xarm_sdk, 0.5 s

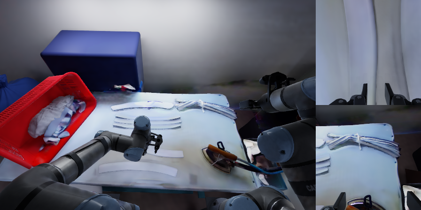R 373 -376 424, 48 -1 -88, -1 -100 0, 88. L 316 107 56, 0 0 -100, -98 22 0, 29. Camera -47 31 953, 62 1 -78, 3 -100 1
right.set_servo_cartesian([373.4, -375.6, 424.0, -179.9, -28.8, -0.9])
right.set_gripper_position(850)
left.set_servo_cartesian([315.8, 107.3, 55.6, 179.8, 0.1, -102.5])
left.set_gripper_position(277)

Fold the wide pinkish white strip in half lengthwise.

left.set_servo_cartesian([317.0, 107.1, 48.5, 179.8, 0.1, -102.8])
left.set_gripper_position(273)
